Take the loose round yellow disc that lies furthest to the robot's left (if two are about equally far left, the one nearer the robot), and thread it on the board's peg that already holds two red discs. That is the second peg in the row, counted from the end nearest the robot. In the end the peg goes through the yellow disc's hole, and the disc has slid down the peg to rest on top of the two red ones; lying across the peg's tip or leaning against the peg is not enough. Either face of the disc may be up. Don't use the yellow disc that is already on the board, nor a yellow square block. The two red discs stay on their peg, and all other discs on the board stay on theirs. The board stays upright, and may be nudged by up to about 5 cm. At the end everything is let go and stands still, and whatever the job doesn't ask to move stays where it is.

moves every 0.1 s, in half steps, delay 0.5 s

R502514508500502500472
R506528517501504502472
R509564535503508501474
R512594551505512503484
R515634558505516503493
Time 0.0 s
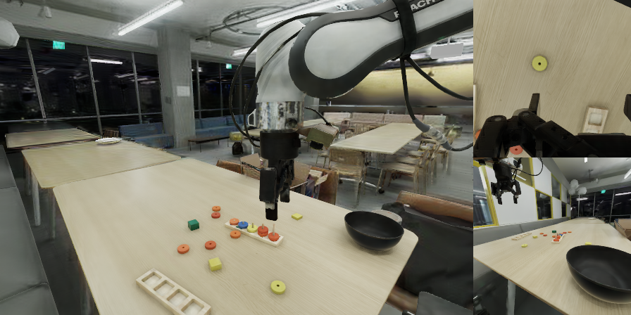C515 R525560362504600496455498411084e633473319

R516660562508518504500
R515668552508520504500
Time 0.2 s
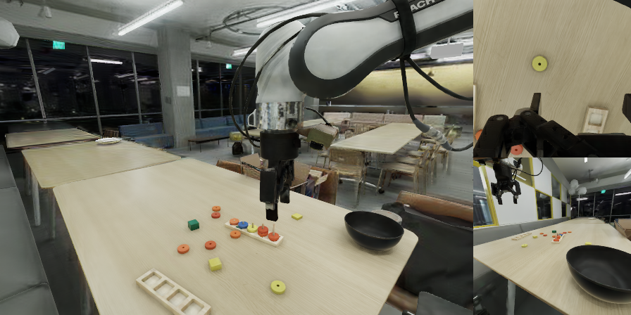C515 R525560362504600495454498411078e633473319

R511666541507520502500
R507640527507516502500
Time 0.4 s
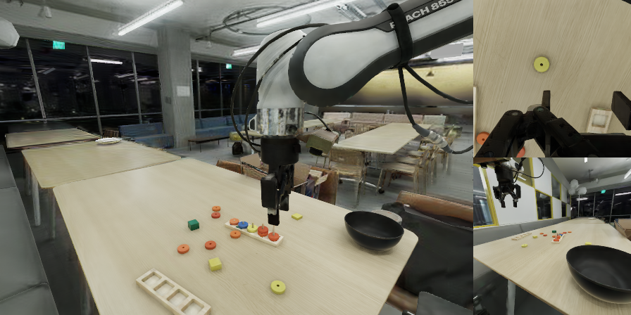C515 R526566364503600496452498412056e632473320

R502618518507512502500
R500584513505508503500
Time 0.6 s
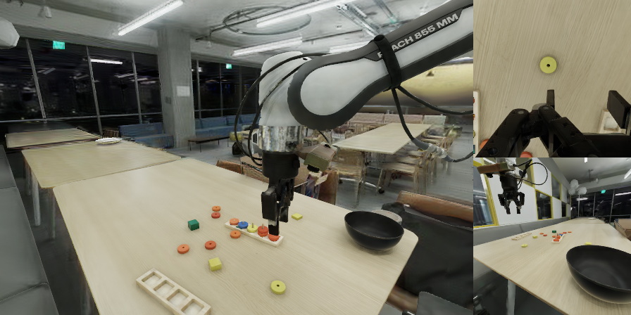C515 R527577369502600496449498414056e630474322

R499558511504506501500
R499530511504504501500
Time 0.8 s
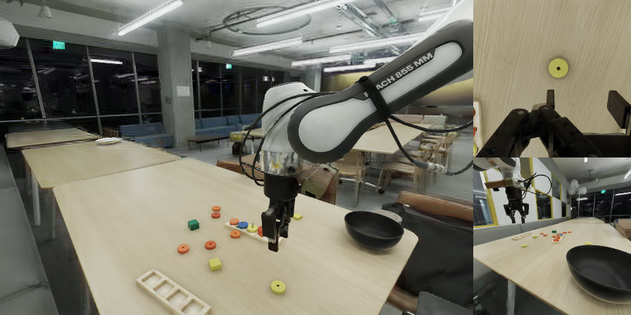C515 R528590372501600497445498416056e626474325

R499510511
R499500511
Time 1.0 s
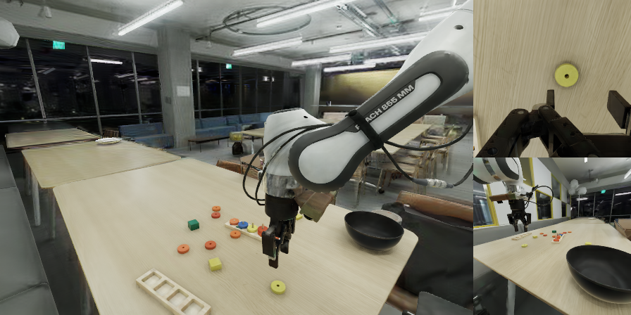C515 R529601373501600498443499418056e622475328

R501496510
R501496510
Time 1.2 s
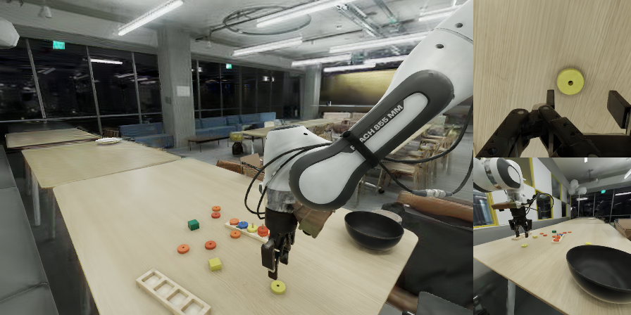C515 R529607373501600498442499419056e619476330

R501496510
R502498508
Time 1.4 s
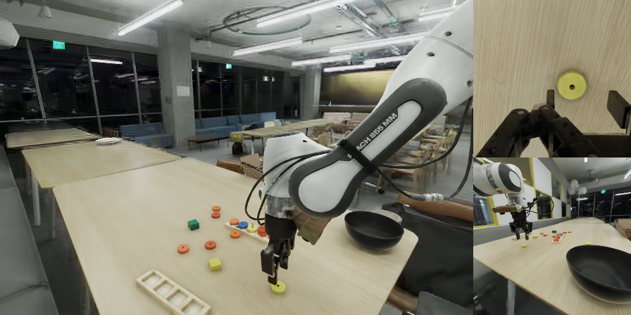C515 R528608373501600498442499419056e618477331

R502498506
hold
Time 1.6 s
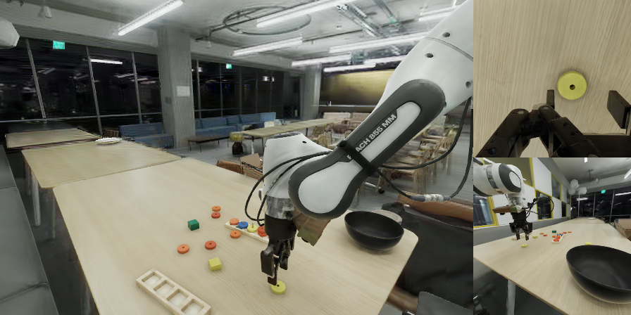C515 R528608373501600498442499419056e618477331

hold
hold
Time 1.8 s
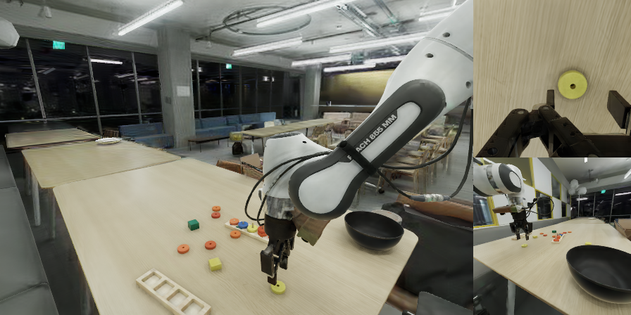C515 R528608374501600499441500419056e618477331

hold
hold
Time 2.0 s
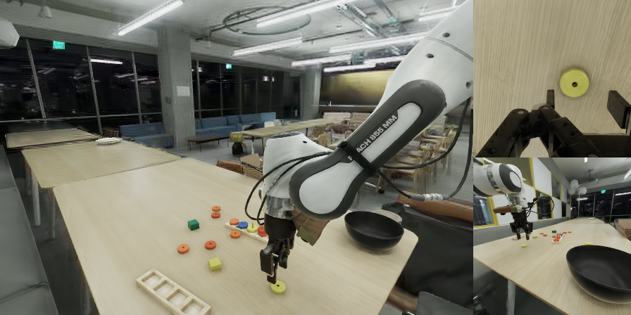C515 R528608374500600500441500419056e618477332

hold
hold
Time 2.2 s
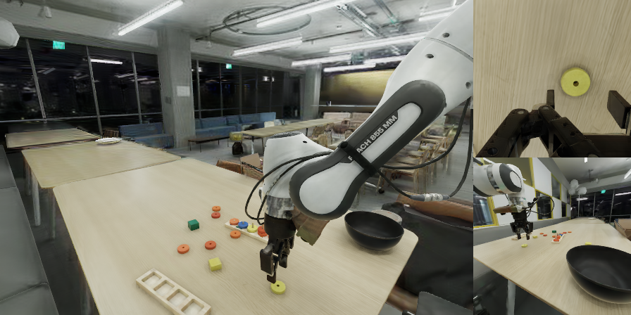C515 R528608375500600500441500419056e618477332

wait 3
R501508497
R499518498
R499532498
R497546499
R496552499
R494554500
R492546501
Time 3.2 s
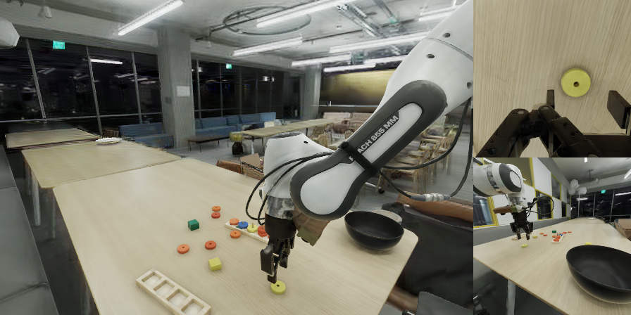C515 R529608374500600500441500419056e618477331

R491538503
R491528503
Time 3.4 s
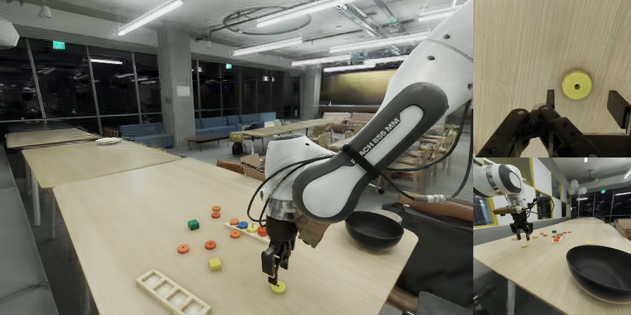C515 R529609374500600501441501419056e618477332

R491520503
R491514503
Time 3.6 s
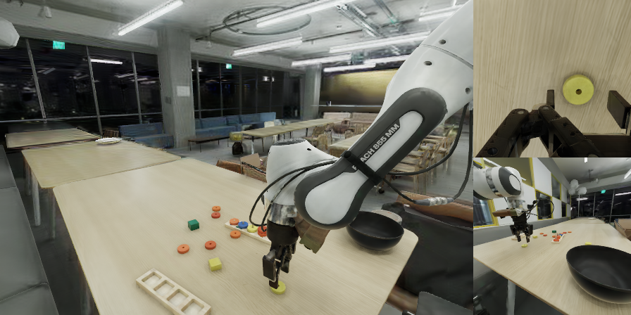C515 R530612374500600501441501419056e617477332

R491512503
R491512503
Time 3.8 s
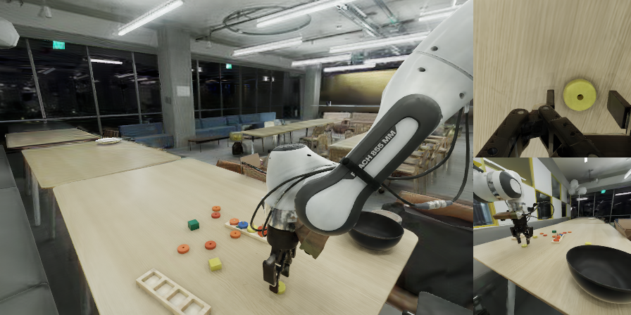C515 R530615374500600501441501419056e615478334

R491512503
R491510503
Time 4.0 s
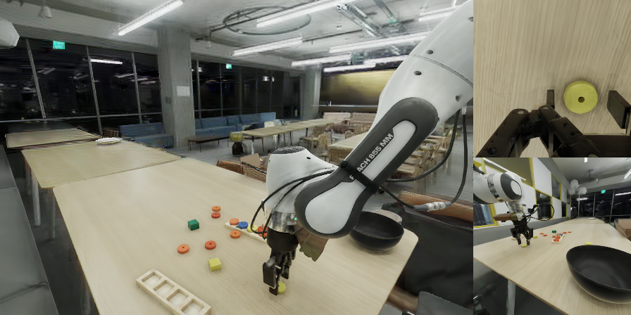C515 R530616374500600501441501419056e615478334

R491506503
R491500503
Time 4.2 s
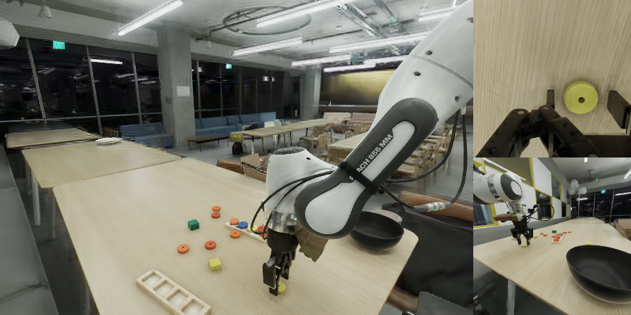C515 R530616374500600501441501419056e614478334

R494498502
hold
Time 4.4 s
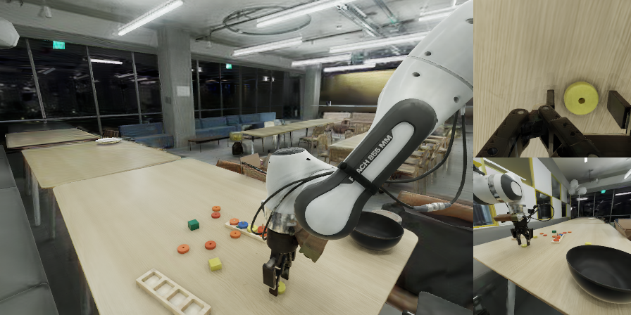C515 R530617374500600501441501419056e614478335

hold
R503498497
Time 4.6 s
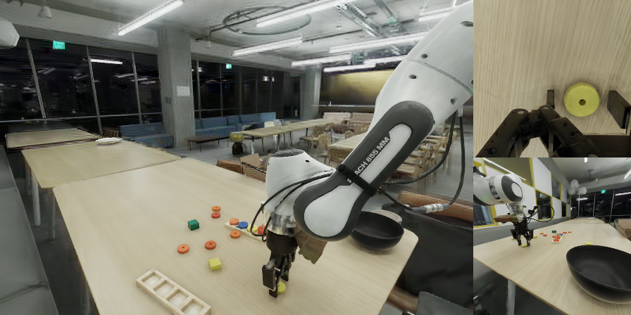C515 R529618374500600500441500419056e613479335

R503498497
R503498497
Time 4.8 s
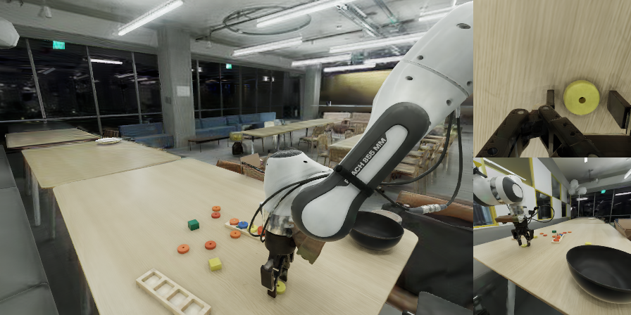C515 R528618375500600500441500419056e612479336

R503498497
R503498497
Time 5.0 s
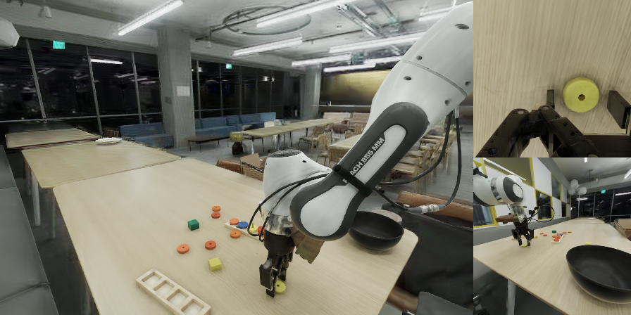C515 R528618375500600500441500419056e612479336

R503498497
R503498497
R504498499
R504498499
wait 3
R502496499500500500460
R502496499500500500460
R500496500500500500460
R500496500500500500460
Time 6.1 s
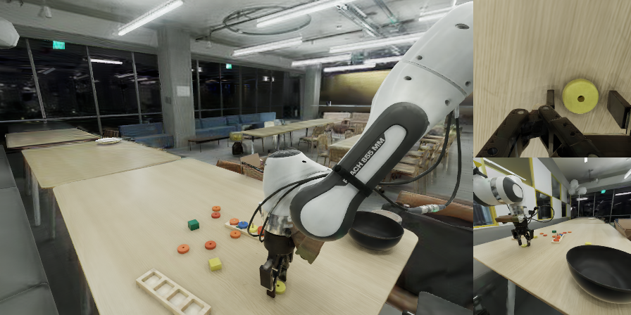C515 R528618374500600500441500419056e612479336

R500498500500500500464
R500498500500500500464
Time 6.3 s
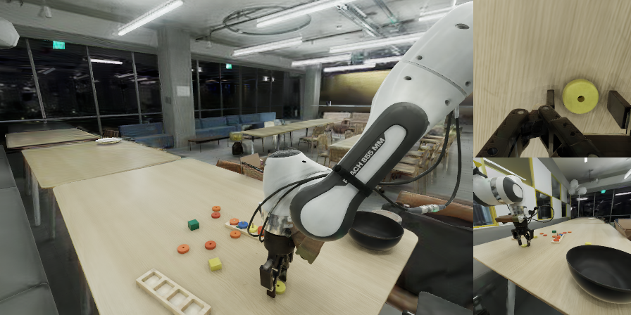C515 R528618374500600500441500419054e612479336

R500500500500500500464
hold
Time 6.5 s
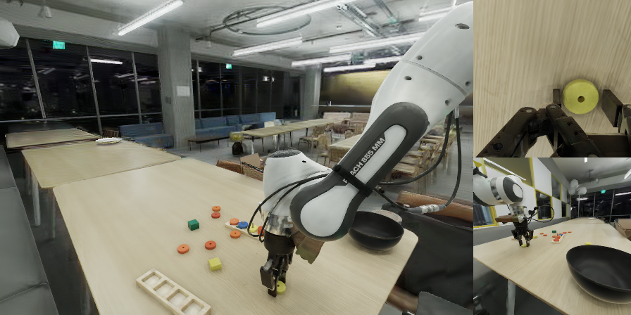C515 R528618374501600500441500419037e612479336

hold
hold
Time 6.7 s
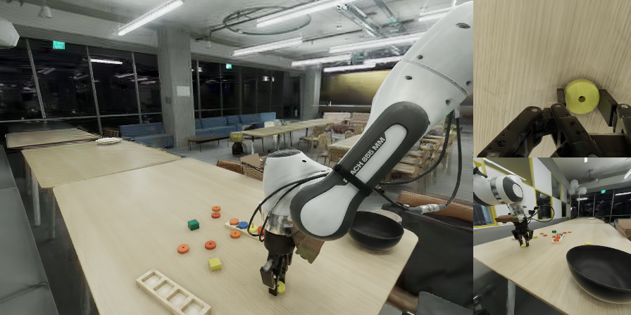C515 R528618374501600500441500419037e613479336

hold
hold
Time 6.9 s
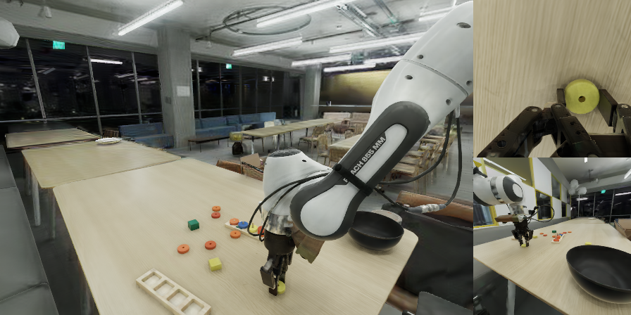C515 R528618374501600500441500419037e613479336

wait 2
R500500500
R500488500
R501474502
R498446513
R495420525
R492400559
R489388588
R487400622
R482418643495498504490
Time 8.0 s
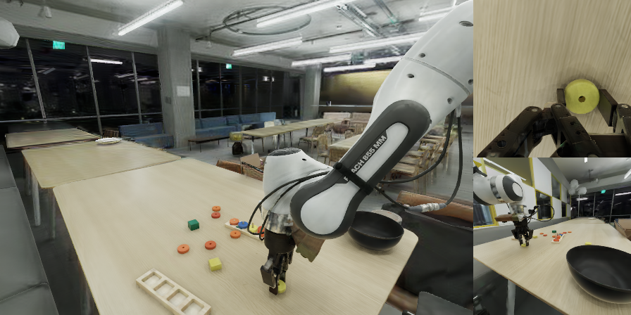C515 R529616375501600500441501419037e614479335

R478446657493498504490
R472468663492496502490
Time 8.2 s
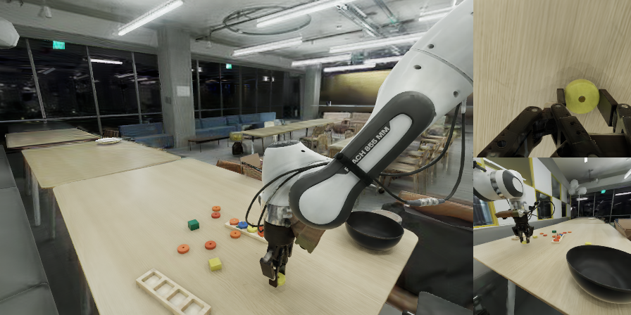C515 R528609378502600502440502420037e616477333

R463490657492494502490
R457506651490494501490
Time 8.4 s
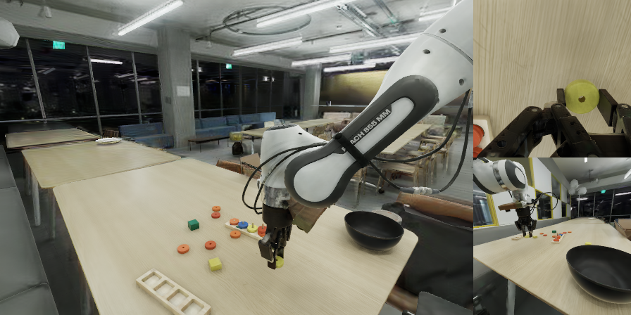C515 R528602383502600503440503420037e618477333

R456516630490494501490
R458520615492494502490
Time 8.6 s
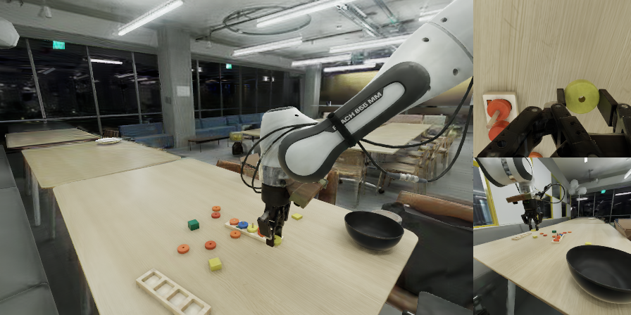C515 R529592397501600504439504421037e619477334

R461522586492494502490
R466520564493496504490
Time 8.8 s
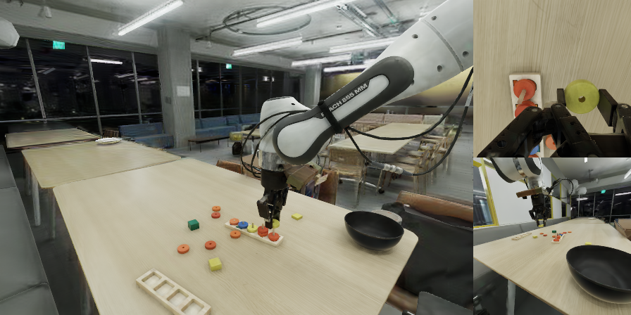C515 R529589406501600504439504421037e618478337

R470518537493496504490
R475516521493494504490
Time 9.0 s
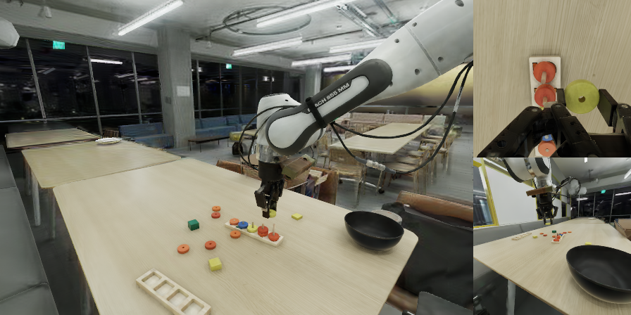C515 R528588417502600503439504421037e614480342

R480514511493494504490
R484514508493494504490
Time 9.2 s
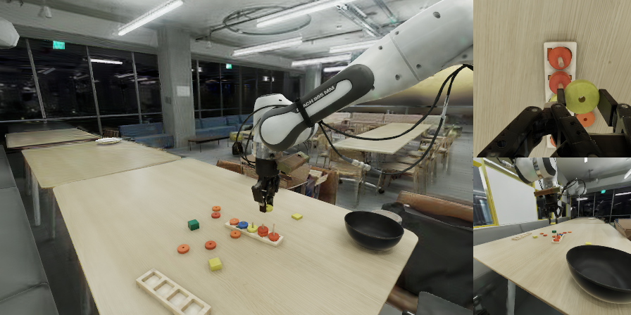C515 R526588427502600503439504421037e610484348

R485514505493496504490
R485516505493496504490
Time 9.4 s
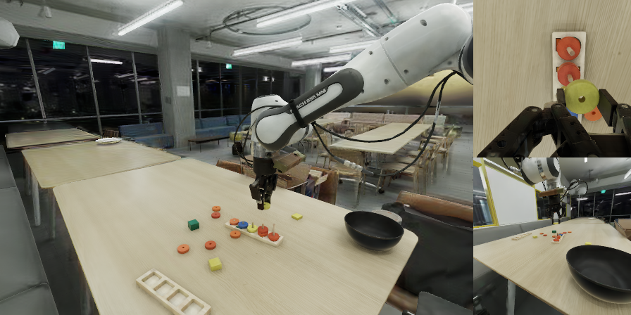C515 R525589430502600503439504421037e609485350

R487514506495496504490
R489512506
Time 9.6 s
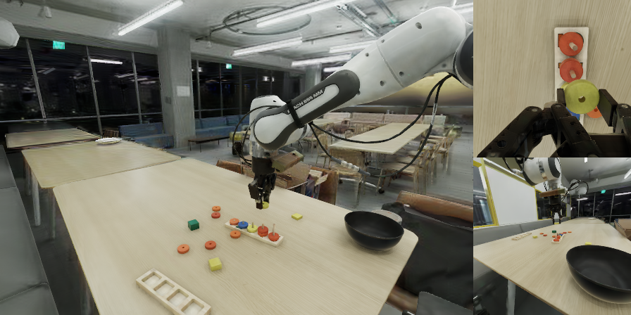C515 R525589431502600503439504421037e608486351

R492506502
R494500500
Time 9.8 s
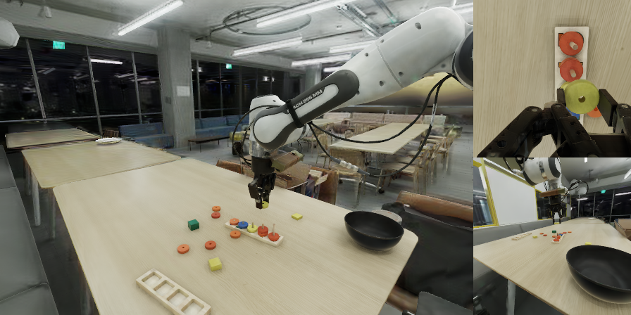C515 R525589431502600502439503421037e608486351

R497496497
R499496496
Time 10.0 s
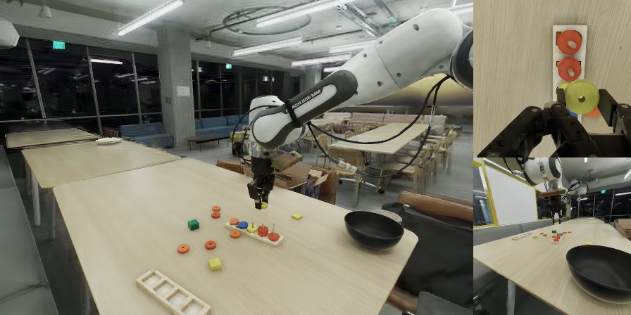C515 R524590431501600501440501420037e607487352

R503496497
R503498497
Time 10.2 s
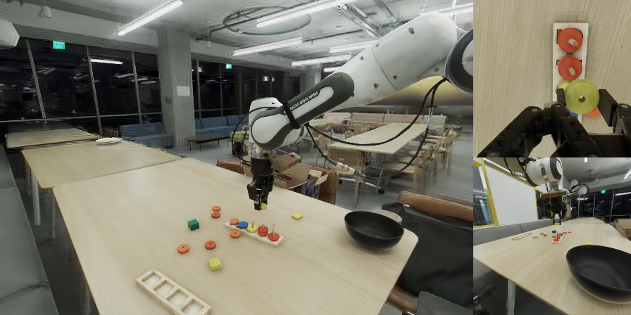C515 R523591432501600500441500420037e607487353

R506498498
R504498499
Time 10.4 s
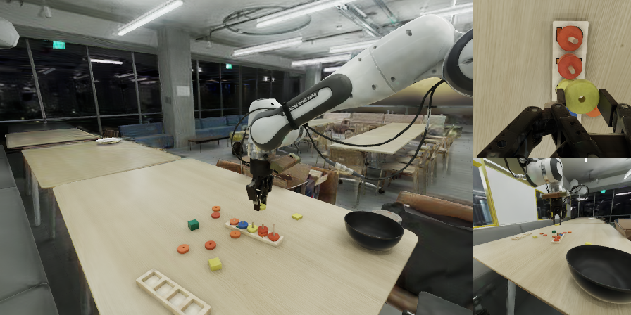C515 R523591432500600500441500419037e606488353

R503498497
R503498497
